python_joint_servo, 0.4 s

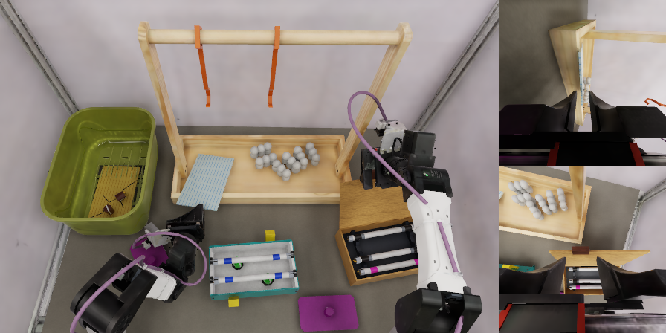R joints -7 103 104 -50 -11 -14, 460 -337 233, 64 12 -76, 18 -98 1, 67. L joints -29 110 31 61 -34 -99, 418 143 78, 96 9 -27, 27 1 96, 26. Camera 4 -2 1050, 50 0 -86, 1 -100 1
right.servo_j([-0.116, 1.791, 1.807, -0.869, -0.190, -0.239])
right.gripper.move(0.067)
left.servo_j([-0.515, 1.915, 0.548, 1.060, -0.592, -1.729])
left.gripper.move(0.026)

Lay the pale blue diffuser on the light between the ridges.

right.servo_j([-0.102, 1.853, 1.786, -0.797, -0.181, -0.229])
right.gripper.move(0.068)
left.servo_j([-0.470, 1.975, 0.597, 1.082, -0.537, -1.704])
